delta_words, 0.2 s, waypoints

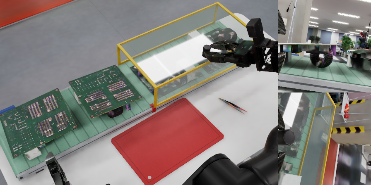R 246 963 1023, -75 38 54, 58 0 81, 39. L -262 1027 623, -41 2 91, 15 99 5, 33. Camera 1128, 0 76 65, 100 0 0

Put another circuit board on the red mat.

R right 19 up 16 near 13 tipaway 0 open 6 L right 0 close 1
